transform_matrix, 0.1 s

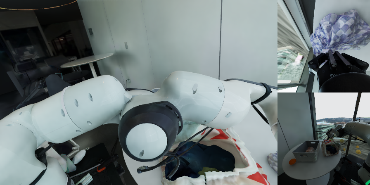R 805 -364 40, 48 6 -88, -18 98 -3, 12. Camera 188 -392 556, 36 85 -40, 87 -46 -20
matrix: -0.859 -0.179 0.480 0.805 -0.172 0.983 0.060 -0.364 -0.482 -0.031 -0.875 0.040; gripper: 0.012

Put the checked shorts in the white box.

matrix: -0.873 -0.163 0.460 0.796 -0.158 0.986 0.050 -0.357 -0.462 -0.029 -0.887 0.062; gripper: 0.000
